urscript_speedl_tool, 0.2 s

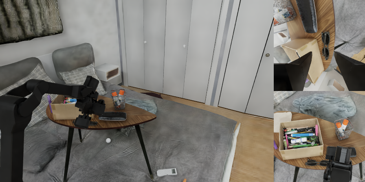R -251 470 760, -14 78 61, -18 59 -79, 49. Camera 572, -1 42 91, 100 1 0

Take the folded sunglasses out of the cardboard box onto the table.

speedl(in_tool([-0.005, -0.009, -0.009, -0.02, 0.00, 0.01]), a=5)
rq_move(116)
